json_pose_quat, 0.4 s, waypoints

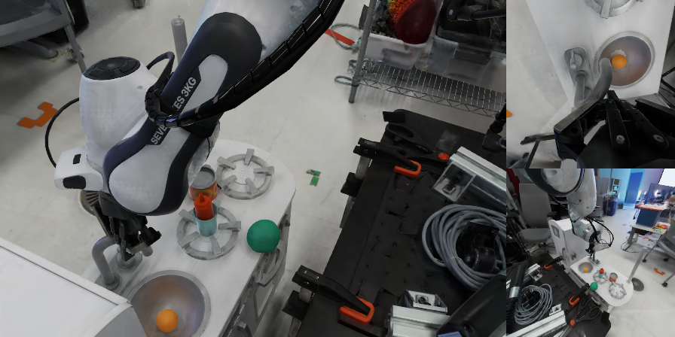R 649 172 146, 1 21 -98, -99 14 2, 1. Camera 275 418 820, 31 -58 -76, -88 -48 0
{"arm": {"position": [0.649, 0.172, 0.146], "rotation": [0.074, -0.651, 0.751, 0.078], "gripper": 0.001}}

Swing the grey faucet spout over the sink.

{"arm": {"position": [0.667, 0.141, 0.151], "rotation": [0.044, -0.664, 0.745, 0.051], "gripper": 0.000}}
